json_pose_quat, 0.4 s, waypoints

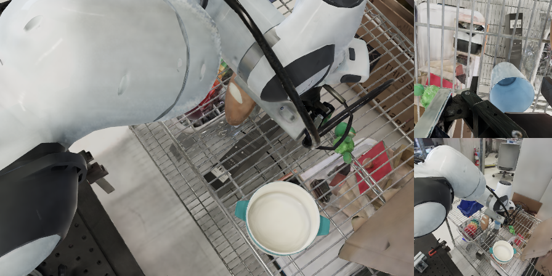R 722 34 47, -1 -1 -100, -18 98 0, 78. Camera 399 -193 825, 19 31 -93, 85 -53 0
{"arm": {"position": [0.722, 0.034, 0.047], "rotation": [0.003, 0.089, -0.996, 0.002], "gripper": 0.078}}

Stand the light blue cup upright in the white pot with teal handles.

{"arm": {"position": [0.722, 0.034, 0.048], "rotation": [0.001, 0.083, -0.997, -0.001], "gripper": 0.038}}
